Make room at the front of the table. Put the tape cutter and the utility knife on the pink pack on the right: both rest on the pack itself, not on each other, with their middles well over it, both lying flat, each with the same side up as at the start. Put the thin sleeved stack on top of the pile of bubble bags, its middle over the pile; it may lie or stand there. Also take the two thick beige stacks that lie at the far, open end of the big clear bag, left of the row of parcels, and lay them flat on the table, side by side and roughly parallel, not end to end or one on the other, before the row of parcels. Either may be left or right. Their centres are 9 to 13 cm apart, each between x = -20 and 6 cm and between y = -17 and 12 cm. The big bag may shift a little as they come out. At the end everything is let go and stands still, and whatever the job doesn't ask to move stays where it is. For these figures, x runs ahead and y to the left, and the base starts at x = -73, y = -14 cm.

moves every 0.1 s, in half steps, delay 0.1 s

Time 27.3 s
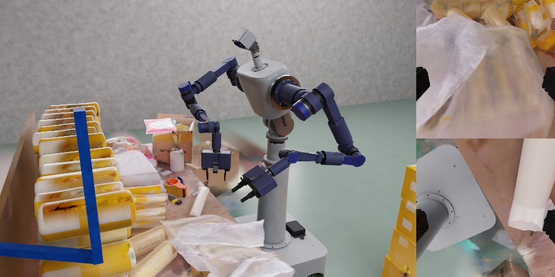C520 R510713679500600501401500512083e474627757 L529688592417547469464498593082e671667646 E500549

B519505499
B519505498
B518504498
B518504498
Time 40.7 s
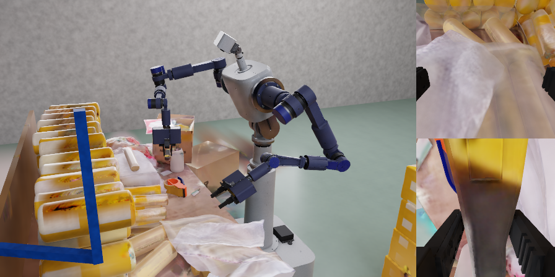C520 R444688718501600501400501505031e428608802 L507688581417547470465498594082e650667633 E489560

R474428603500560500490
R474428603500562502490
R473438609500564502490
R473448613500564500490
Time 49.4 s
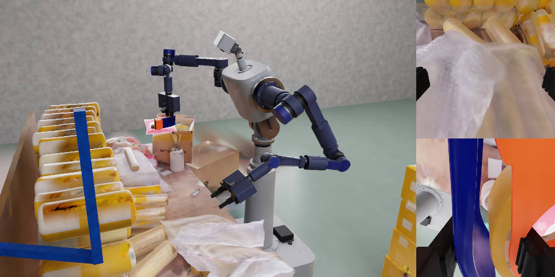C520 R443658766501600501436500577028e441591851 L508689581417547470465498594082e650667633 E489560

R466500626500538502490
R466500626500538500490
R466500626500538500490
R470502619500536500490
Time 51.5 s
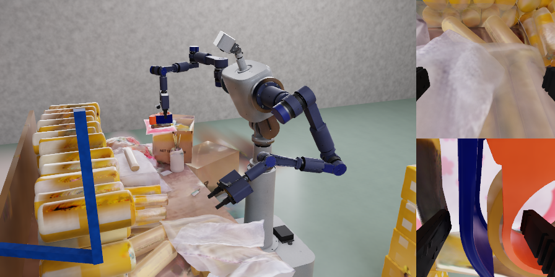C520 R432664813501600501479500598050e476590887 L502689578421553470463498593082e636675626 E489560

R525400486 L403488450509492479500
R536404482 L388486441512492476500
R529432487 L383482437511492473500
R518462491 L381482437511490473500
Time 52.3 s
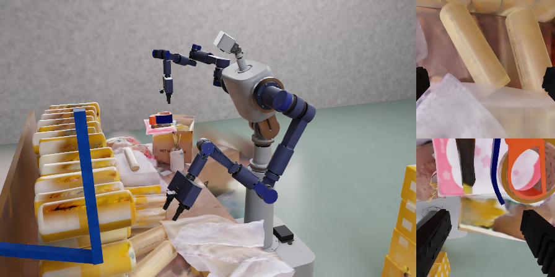C520 R439643809500600500479500598050e474588886 L457687554454584473450500587082e558683592 E489560

L444490470506494487500
L464490484503496494500
L483496493
L496498499
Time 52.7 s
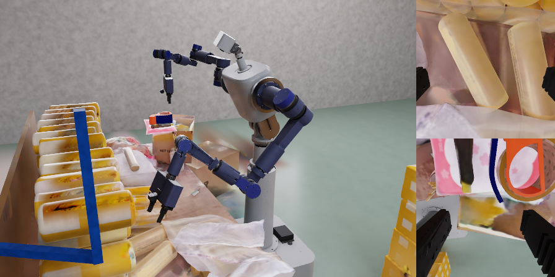C520 R439643810500600500480500598050e475588886 L448686550460588475448501585082e543676587 E489560

hold
hold
L499512494505494497500
L500524490507486493500
L500552478514470486500
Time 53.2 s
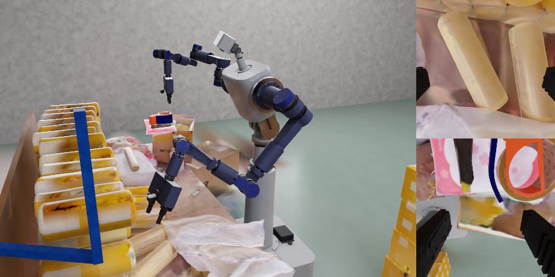C520 R439643810500600500480500598050e475588886 L448689549464590476444500583082e540675587 E489560

L497576469520458479500
L495578467522456479500
L495578467522456479500
L494554477515470484500
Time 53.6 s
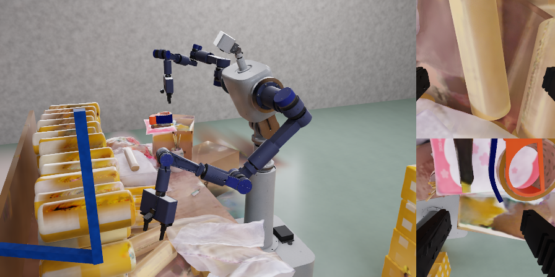C520 R439643810500600500480500598050e475588886 L448707542487598483419499558082e533670587 E489560

L494528487508482491500
L497512493505492497500
hold
hold
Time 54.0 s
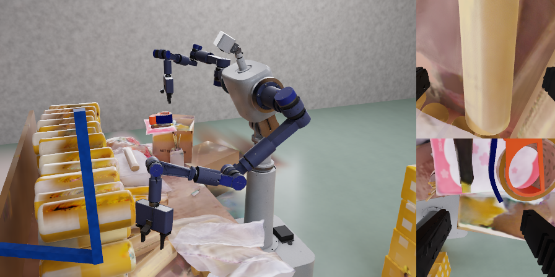C520 R439643810500600500480500598050e475588886 L447711540492599486414501552082e528666586 E489560

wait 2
L498512498
L499524496
L495548495
L491568492498500500500
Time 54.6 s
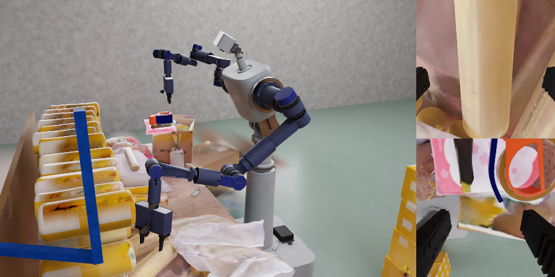C520 R439643810500600500480500598050e475588886 L446716540491599486414500552082e529666586 E489560

L493562493
L495550493
L495546493
L497546493
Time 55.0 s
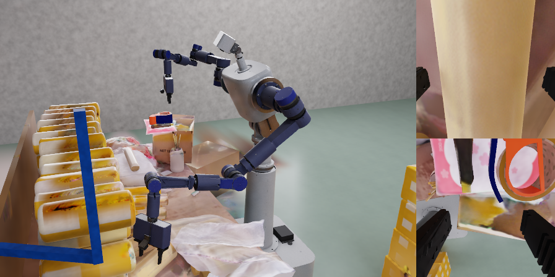C520 R439643810500600500480500598050e475588886 L445729538492599485415500552082e529667586 E489560

L497538493
L497528495
L500514498500500500460
L500502500500502500460
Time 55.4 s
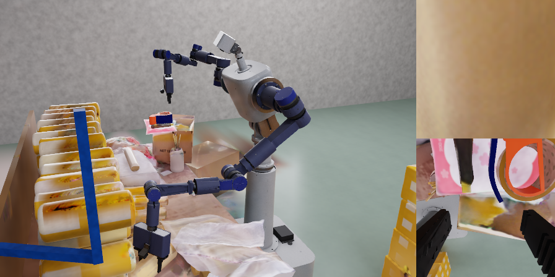C520 R439643810500600500480500598050e475588886 L445735537492599485415501552079e529667586 E489560

L500500500500500500460
L500500500500500500460
L500500500500500500460
hold
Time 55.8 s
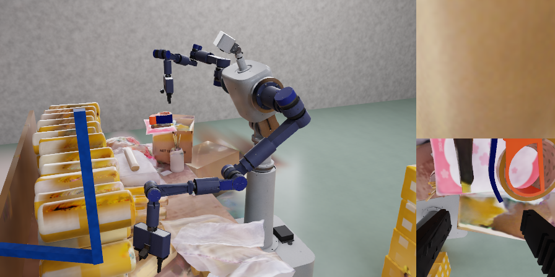C520 R439643810500600500480500598050e475588886 L445735537492599485415501552079e529666586 E489560

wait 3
L500500500500492500490
L498498498500484500490
L499494496500468500490
L499490496500456500490
L497482495500464500490
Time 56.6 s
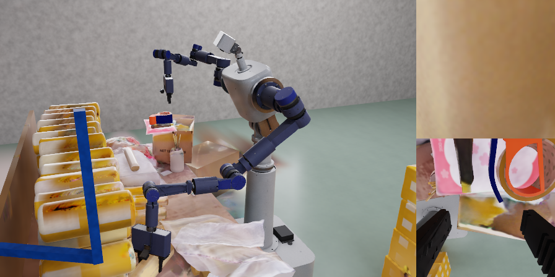C520 R439643810500600500480500598050e475588886 L445735536496599484405501530080e527665587 E489560

L499478496500474502490
L500448498500488502490
L502420500
L507404505
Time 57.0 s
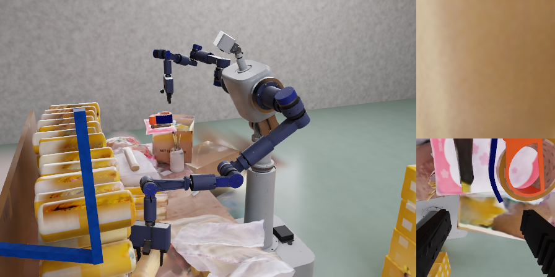C520 R439643810500600500480500598050e475588886 L445724536497599484402500519080e525664587 E489560

L515396510
L542404527500508500490
L568412543500518500490
L582442568500522498490
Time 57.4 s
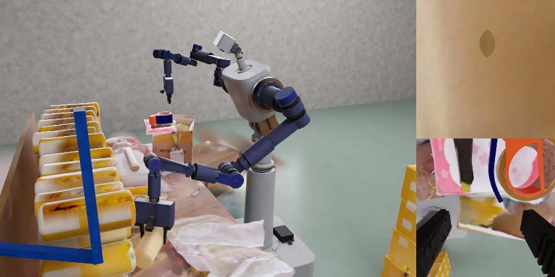C520 R439643810500600500480500598050e475588886 L454702541496599484403500526080e529667589 E489560

L586462585500524500490
L581486600500528500490
L574504609500530500490
L571510613500530498490
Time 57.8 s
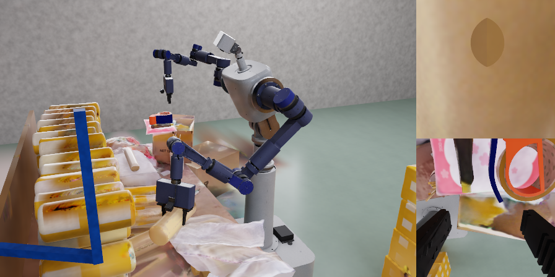C520 R439643810500600500480500598050e475588886 L470697562492598484411500546080e541678598 E489560

L573512613500530498490
L571510613500530500490
L571510613500530500490
L565512616502532498490
